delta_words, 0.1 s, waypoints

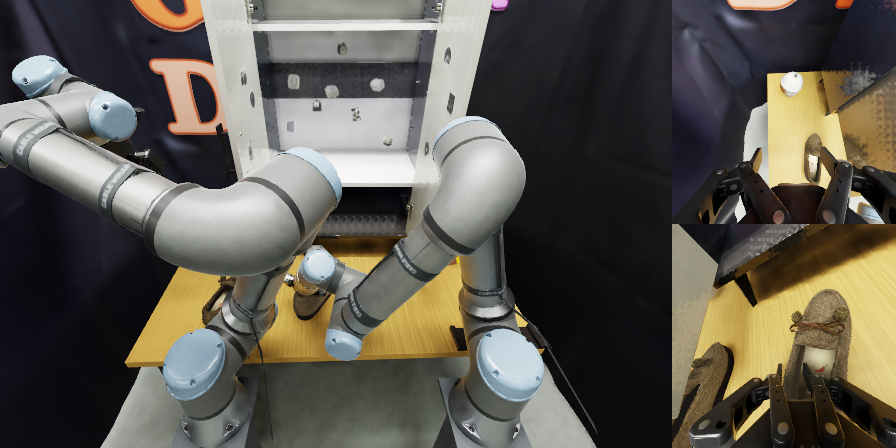R -112 732 688, -23 82 53, 93 35 -14, 36. L -496 360 721, 3 88 48, 100 -2 -3, 88. Camera 791, 0 57 82, 100 0 0

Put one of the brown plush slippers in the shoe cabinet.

R down 1 tipright 1 close 31
